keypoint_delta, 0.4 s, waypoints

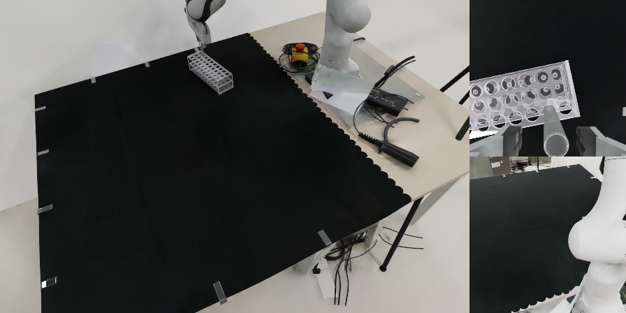R -189 706 1235, 0 100 0, -42 0 91, 45. Camera 847, -4 78 62, 100 5 0

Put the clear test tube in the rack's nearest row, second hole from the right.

R500445499516501472488501531
